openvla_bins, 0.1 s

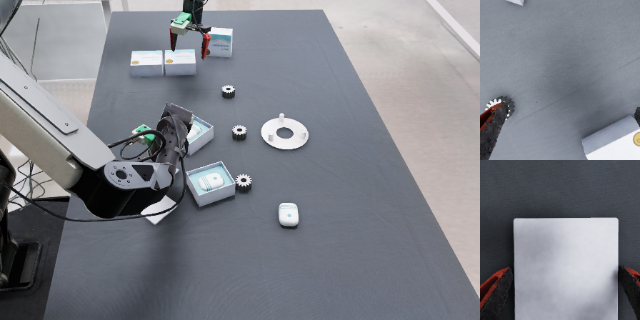R -218 21 1109, -35 46 82, 63 -53 56, 77. L -153 -325 1264, -17 88 44, -92 -30 26, 99. Camera 820, 4 -71 -71

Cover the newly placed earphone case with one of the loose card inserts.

130 118 122 123 136 133 180 128 128 128 128 128 128 255
